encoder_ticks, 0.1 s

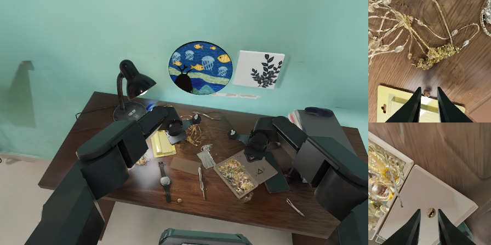R joints -64 22 80 -38 -52 49 61, 558 -213 25, 1 1 -100, 94 -35 0, 23. L joints 63 -4 -71 26 40 -35 -51, 618 71 22, 21 -12 -97, -87 -47 -13, 21. Camera 35 25 811, 65 2 -76, 7 -100 3
1317,2299,2960,1610,1454,2601,2737,23,2765,2006,1245,2340,2504,1646,1469,21

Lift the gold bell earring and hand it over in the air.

1316,2298,2961,1613,1455,2601,2735,23,2768,2014,1238,2313,2497,1632,1485,21
